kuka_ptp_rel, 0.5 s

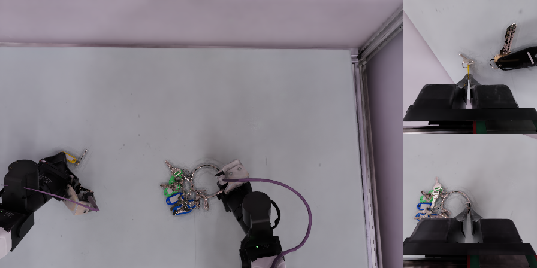R joints 9 102 39 33 -18 -9, 414 -196 32, 76 42 -49, 48 -88 -1, 7. L joints -11 109 56 3 12 103, 457 210 25, 57 -34 -75, -66 36 -66, 2. Camera 322 -140 1016, 20 0 -98, 2 -100 0

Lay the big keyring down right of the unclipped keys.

R: PTP_REL {A1 0.11, A2 1.35, A3 -0.38, A4 1.71, A5 0.38, A6 0.17}
R: GRIP(28.1)
L: PTP_REL {A1 0.02, A2 -0.41, A3 0.13, A4 -0.54, A5 0.01, A6 0.02}
L: GRIP(12.1)
